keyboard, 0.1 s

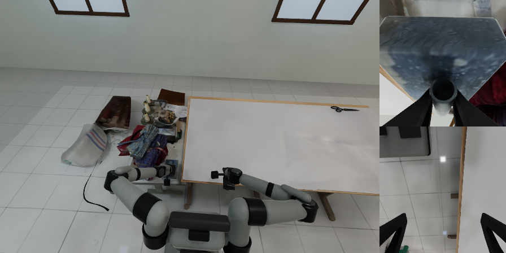R 249 1004 384, 2 100 -1, 10 0 99, 89. L -134 1103 526, 3 86 51, -100 0 6, 23. Camera 1250, 1 76 65, 100 -1 0

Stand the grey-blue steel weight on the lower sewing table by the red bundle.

L> f7 w5 x23
